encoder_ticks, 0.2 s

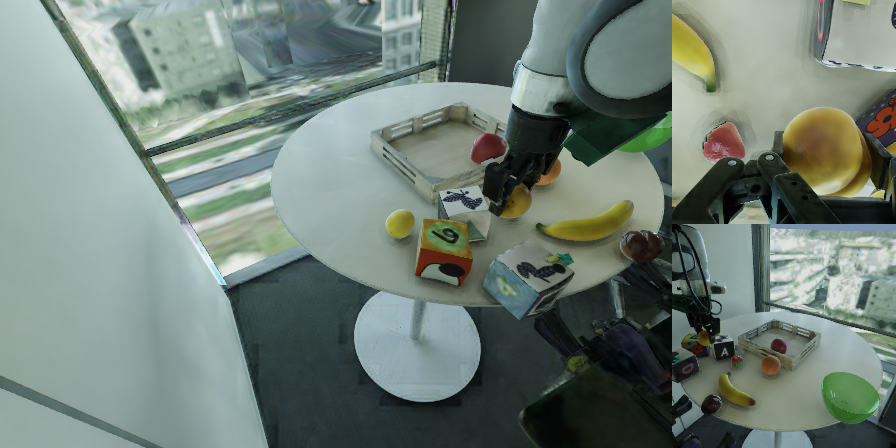R joints 7 2 8 -150 2 152 8, 424 123 118, 1 3 -100, -12 99 3, 58. Camera 156 509 496, 68 -22 -70, -41 -91 -12
2132,2068,2144,342,2076,3781,2140,58

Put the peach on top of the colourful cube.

2183,2077,2191,425,2039,3699,2237,19
